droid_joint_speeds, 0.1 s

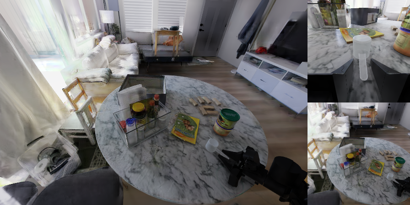R joints -7 119 27 75 -6 -2, 429 -30 20, 96 0 -28, 0 -100 0, 33. Camera 430 393 517, 60 -51 -62, -63 -78 3

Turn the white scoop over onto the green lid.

[0.00, 0.10, 0.00, 0.09, 0.02, 0.00, 0.74]
